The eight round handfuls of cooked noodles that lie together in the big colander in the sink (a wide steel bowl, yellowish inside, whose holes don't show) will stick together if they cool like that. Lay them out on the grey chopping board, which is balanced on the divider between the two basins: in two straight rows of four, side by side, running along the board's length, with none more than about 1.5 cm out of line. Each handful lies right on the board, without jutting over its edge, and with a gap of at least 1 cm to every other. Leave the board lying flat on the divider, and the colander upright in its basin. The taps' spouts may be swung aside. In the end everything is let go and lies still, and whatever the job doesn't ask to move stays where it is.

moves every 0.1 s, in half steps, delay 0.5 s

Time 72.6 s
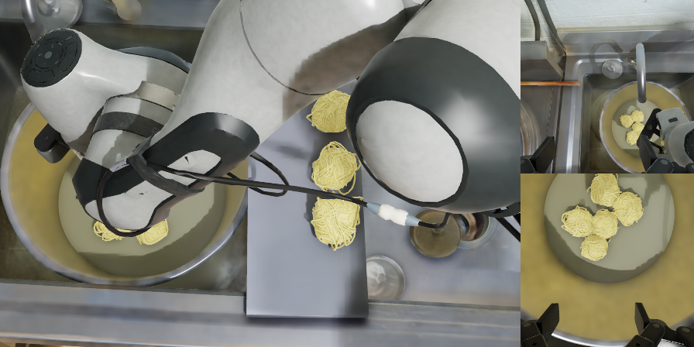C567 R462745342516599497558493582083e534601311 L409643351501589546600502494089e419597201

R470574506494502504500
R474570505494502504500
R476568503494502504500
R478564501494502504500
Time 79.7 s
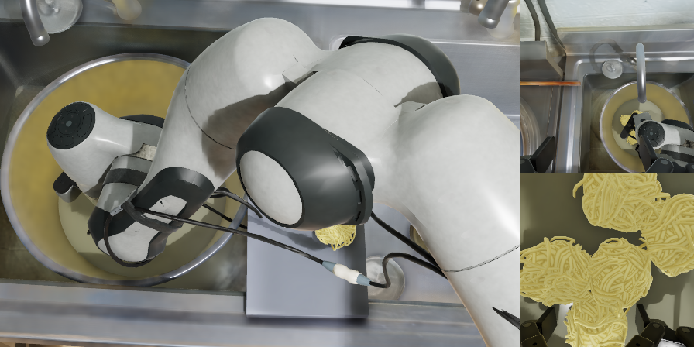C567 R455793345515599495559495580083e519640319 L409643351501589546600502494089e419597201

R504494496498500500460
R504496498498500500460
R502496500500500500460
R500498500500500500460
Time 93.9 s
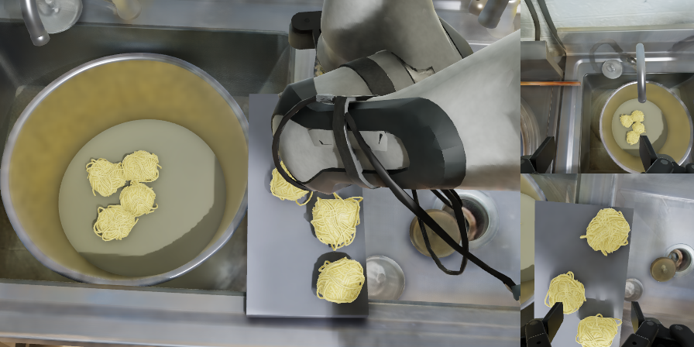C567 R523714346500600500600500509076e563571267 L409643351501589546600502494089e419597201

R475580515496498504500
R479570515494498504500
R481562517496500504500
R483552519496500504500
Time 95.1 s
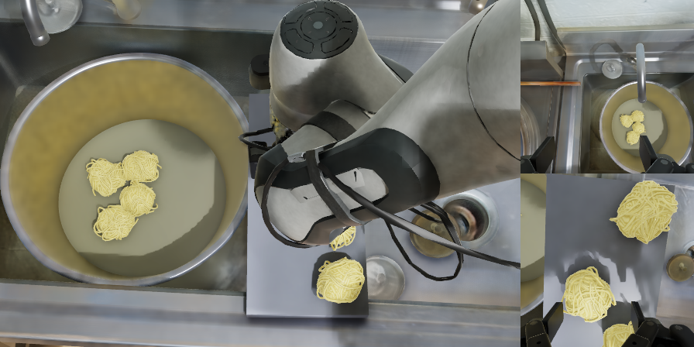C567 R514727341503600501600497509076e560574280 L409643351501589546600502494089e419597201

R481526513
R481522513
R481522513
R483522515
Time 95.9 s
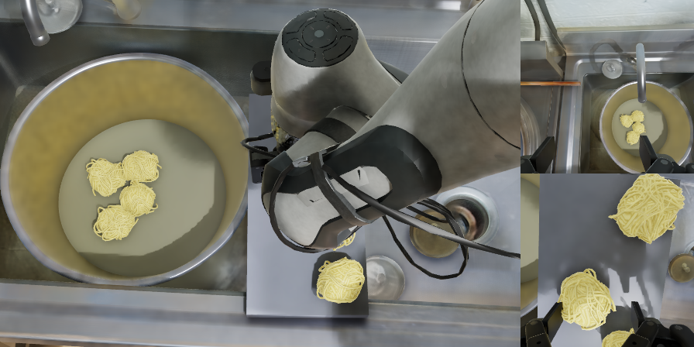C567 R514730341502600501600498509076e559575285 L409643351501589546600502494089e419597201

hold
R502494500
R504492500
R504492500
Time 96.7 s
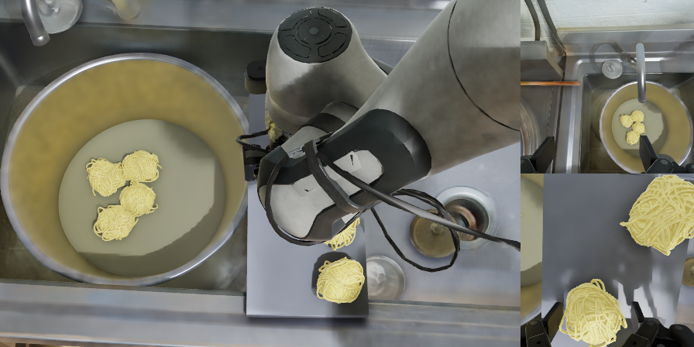C567 R511734343500600499600500509076e559577290 L409643351501589546600502494089e419597201

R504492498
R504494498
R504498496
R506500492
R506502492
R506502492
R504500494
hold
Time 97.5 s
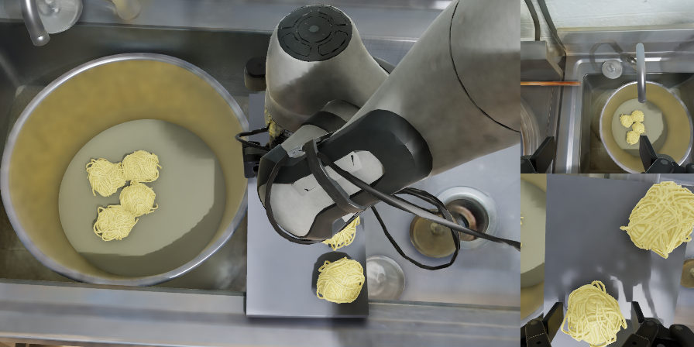C567 R511733344500600500600500509076e559577289 L409643351501589546600502494089e419597201

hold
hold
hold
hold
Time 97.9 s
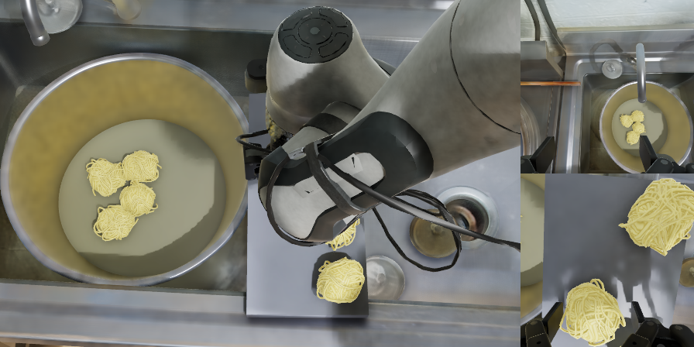C567 R512733343500600500600500509076e559577289 L409643351501589546600502494089e419597201

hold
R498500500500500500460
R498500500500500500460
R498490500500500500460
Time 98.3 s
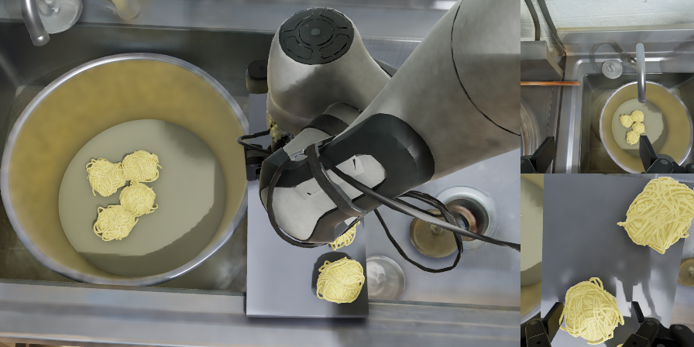C567 R512733343501600500600499509076e559577288 L409643351501589546600502494089e419597201

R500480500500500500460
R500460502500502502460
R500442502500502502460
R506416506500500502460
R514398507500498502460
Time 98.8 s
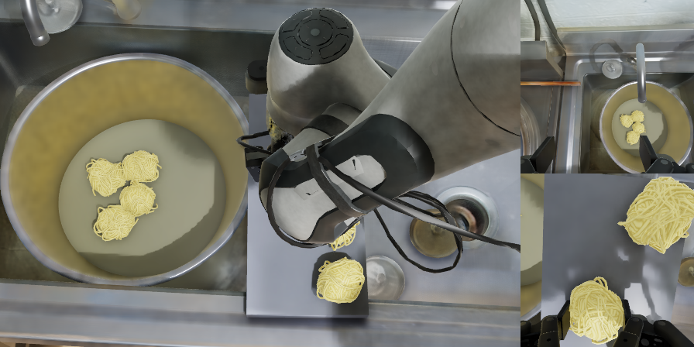C567 R512733343501600500600499510053e559576288 L409643351501589546600502494089e419597201

R541410518
R566428526
R572454528
R570494526
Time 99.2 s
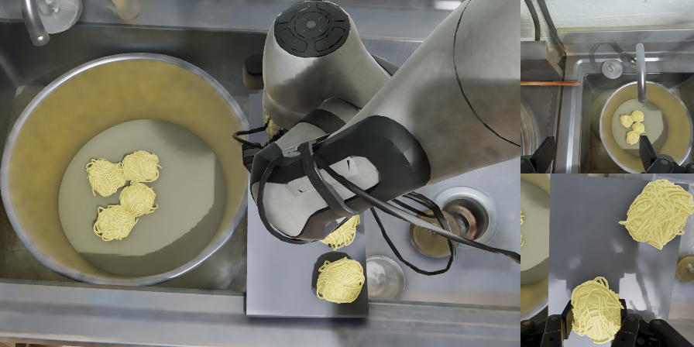C567 R511728342501600500600499508050e559575283 L409643351501589546600502494089e419597201

R562524525
R541548518498498506490
R523564519498496506490
R507556518498496506490
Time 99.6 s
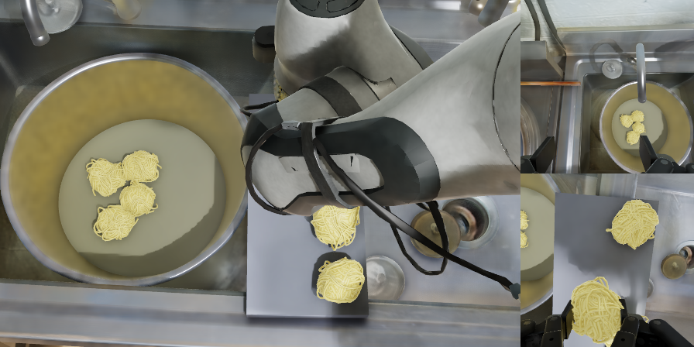C567 R516715344502600500600498508049e561571270 L409643351501589546600502494089e419597201

R499560518498494506490
R495560522498496504490
R497558522
R497548522
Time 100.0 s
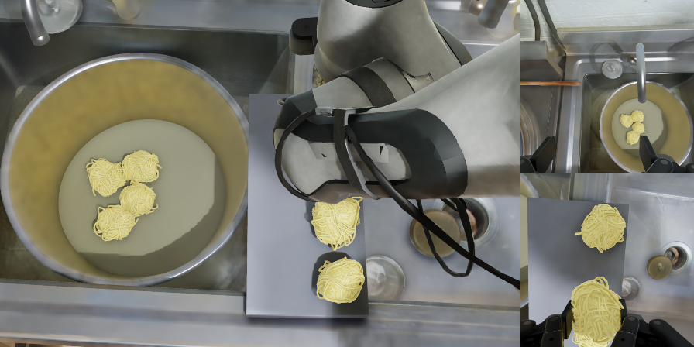C567 R525716345503600500600497507049e563571268 L409643351501589546600502494089e419597201

R495544522
R495538522
R495538524
R495538524
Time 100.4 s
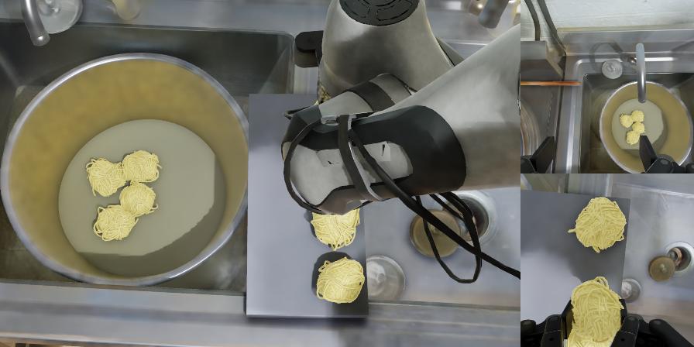C567 R526722345502600500600498509049e563571273 L409643351501589546600502494089e419597201

R493540524
R493540522
R491534523
R491528523
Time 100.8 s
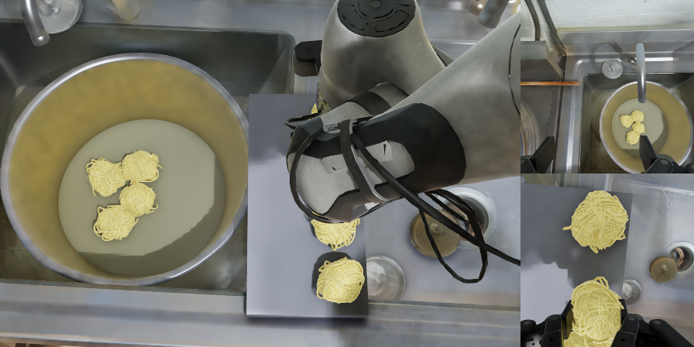C567 R526726345502600499600498509049e562573278 L409643351501589546600502494089e419597201

R491522525
R491520525
R491518525
R491518521
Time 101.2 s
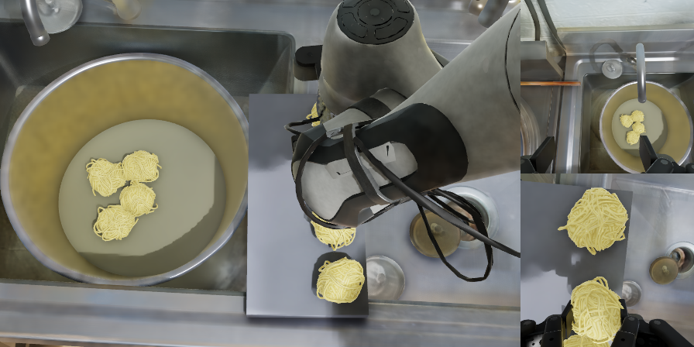C567 R527729345503600500600497509049e562573281 L409643351501589546600502494089e419597201

R495518512
R496514506
R498508502
hold
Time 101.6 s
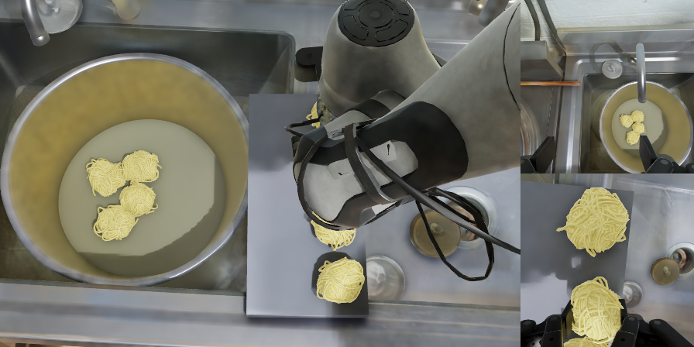C567 R527729346502600500600498509049e562574283 L409643351501589546600502494089e419597201

R502494498
R504494496
R504494496
R504494496
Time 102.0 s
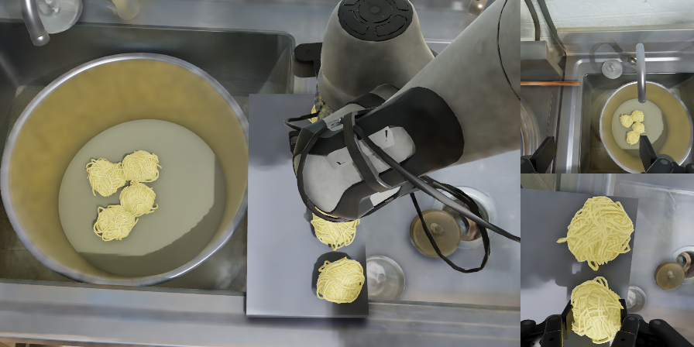C567 R526732348500600499600500509049e562575287 L409643351501589546600502494089e419597201

R504494496
R504494496
R504494496
R504494496
R502494494
R500494492
R500496492
R502496492
R504496494
R504496494
R502496496
R502496496
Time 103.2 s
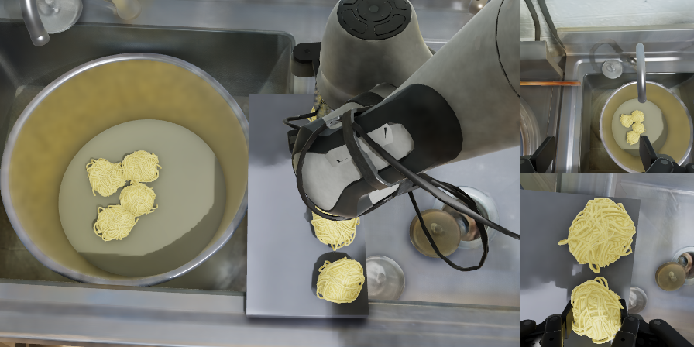C567 R525732348500600499600500509049e562576288 L409643351501589546600502494089e419597201

R502496496502500500514
R502498496502500500513
R500498498500500500513
R498500500500500500507
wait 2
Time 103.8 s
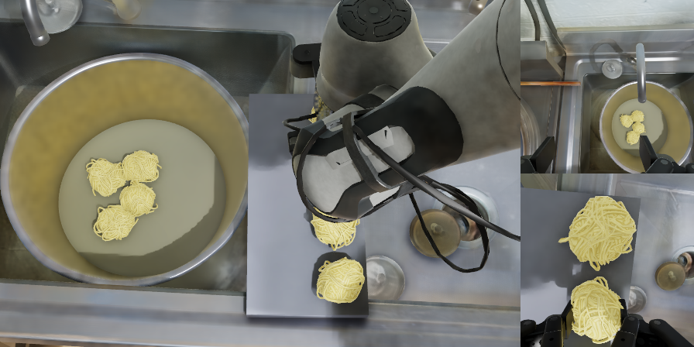C567 R525732348500600499600500509049e562575287 L409643351501589546600502494089e419597201

hold
hold
hold
hold
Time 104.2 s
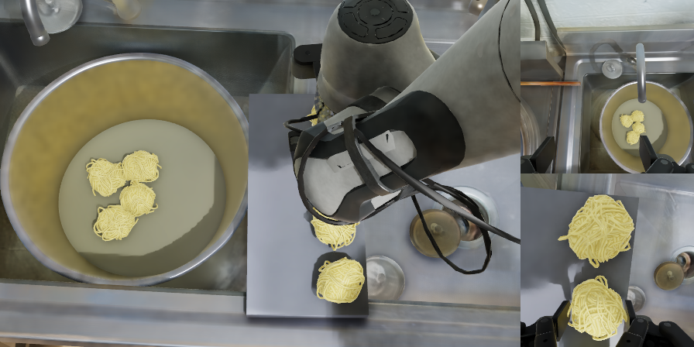C567 R526731347501600500600499509063e562575285 L409643351501589546600502494089e419597201

hold
R498484500
R498464500
R498424500
R500388502
R474378501502500502500
R448380501
R420418495502502502507
R401456490500502502507
R401486490496506504507
R397502492494506504505
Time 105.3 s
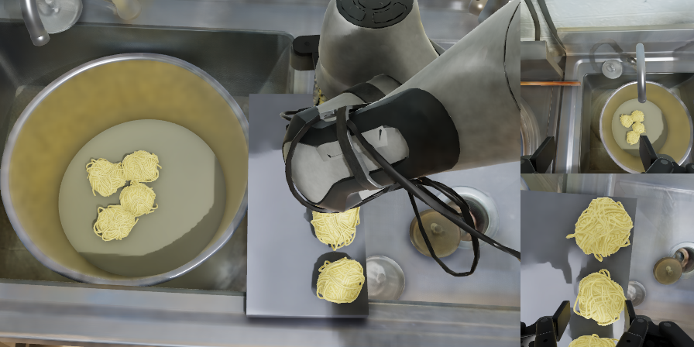C567 R525724347501600499600499507063e562573279 L409643351501589546600502494089e419597201

R396510498494506504505
R400514502492506502500
R396520504492506502500
R392524506492506502500
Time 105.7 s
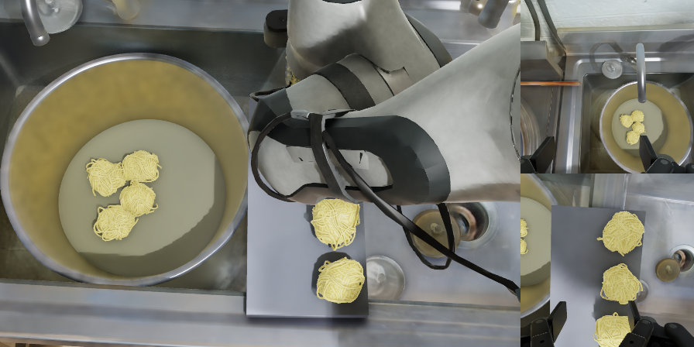C567 R517712346502600502600498507069e562571266 L409643351501589546600502494089e419597201

R398526508492504502500
R396534506492506502509
R394540506494506500509
R400540508494506500508
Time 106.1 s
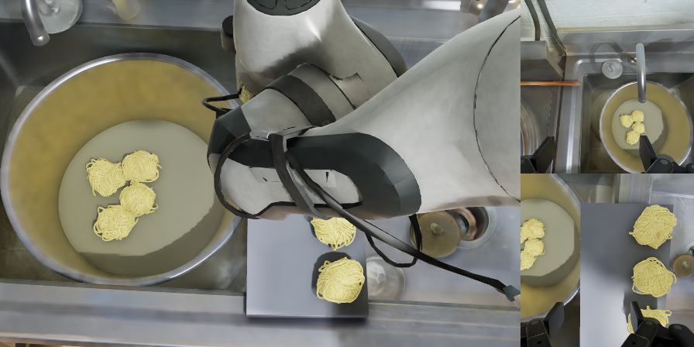C567 R503711344501600503600499502074e560571270 L409643351501589546600502494089e419597201

R400548508494506502500
R403556512494506502500
R413556515494506500500
R413566517494506500500
